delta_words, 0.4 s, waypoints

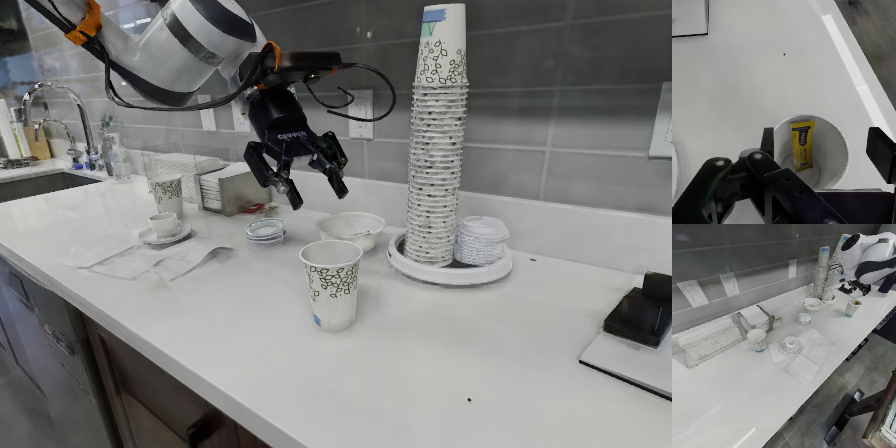R -28 149 516, 42 71 -56, -80 -1 -60, 70. Camera 341, -2 34 94, 100 5 0

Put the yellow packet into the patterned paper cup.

R left 2 up 1 tipaway 0
